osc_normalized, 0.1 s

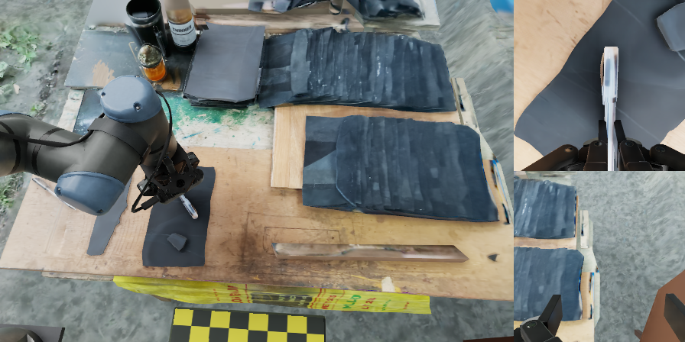R 381 -529 422, 49 0 -87, 1 -100 0, 87. L 362 217 30, -1 -1 -100, -63 77 0, 8. Camera 53 14 736, 45 4 -89, 5 -100 -2

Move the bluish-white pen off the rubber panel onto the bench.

[0.000, 0.000, 0.000, 0.000, 0.000, 0.000, -0.99, -0.001, 0.000, 0.039, 0.000, 0.000, 0.000, 1.00]
